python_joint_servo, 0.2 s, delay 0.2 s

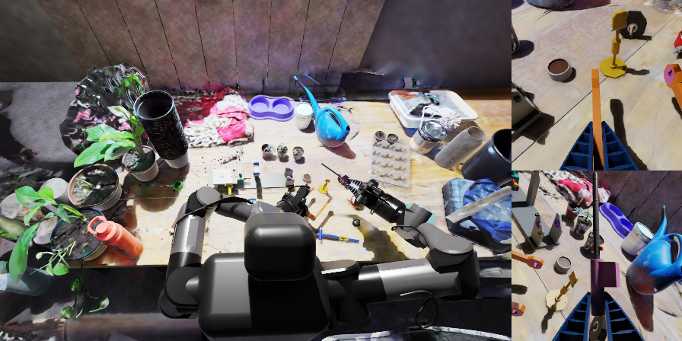R joints -34 -112 72 -101 134 41 95, 424 -381 170, 77 53 -36, 64 -57 52, 13. L joints -89 18 -95 -99 11 53 -5, 404 -207 59, 61 -58 -54, -69 -72 0, 8. Camera -89 27 1154, 51 -2 -86, -3 -100 1
right.servo_j([-0.587, -1.957, 1.253, -1.758, 2.336, 0.714, 1.662])
right.gripper.move(0.013)
left.servo_j([-1.561, 0.320, -1.652, -1.720, 0.195, 0.925, -0.089])
left.gripper.move(0.008)

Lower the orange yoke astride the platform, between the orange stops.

right.gripper.move(0.000)
left.servo_j([-1.673, 0.365, -1.448, -1.804, 0.547, 1.085, -0.149])
left.gripper.move(0.000)
